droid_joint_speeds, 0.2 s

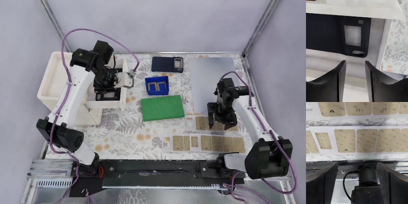R joints 6 73 59 -72 0 9, 174 -282 121, 7 0 -100, -6 -100 0, 67. L joints -18 92 108 -92 6 71, 288 228 263, 21 -14 -97, -98 -2 -21, 32. Camera -182 7 951, 51 2 -86, 1 -100 -1

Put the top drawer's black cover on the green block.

[0.00, 0.00, 0.00, 0.00, 0.00, 0.00, 0.25, 0.04, -0.02, -0.04, -0.02, 0.02, 0.05, 0.64]
